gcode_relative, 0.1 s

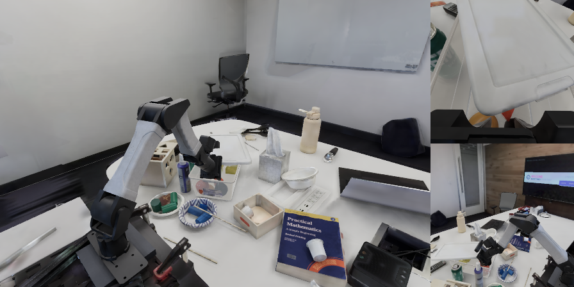R 500 147 56, 67 24 -70, 47 -87 15, 43. Camera -105 -469 663, 63 63 -44, 69 -72 -4

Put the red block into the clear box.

G91 G1 X-3.1 Y1.4 Z16.4 A0.4 B0.7 C0.5 S42.5
